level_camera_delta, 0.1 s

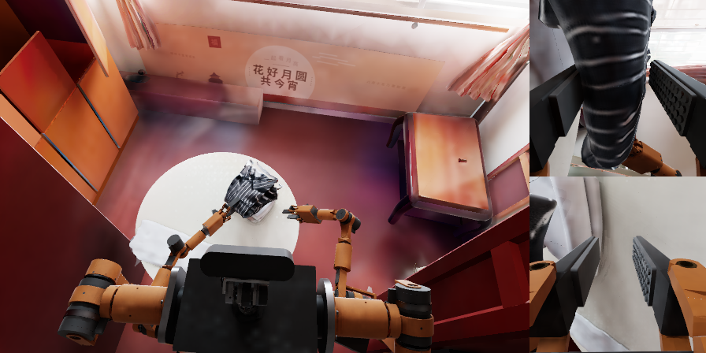R 123 1345 610, -58 73 34, 62 68 -39, 29. L -112 1287 639, 66 7 74, 5 -100 6, 49. Camera 1421, 1 85 52, 100 -1 0

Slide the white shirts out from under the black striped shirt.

R491507508500500500499 L459489520501503500457
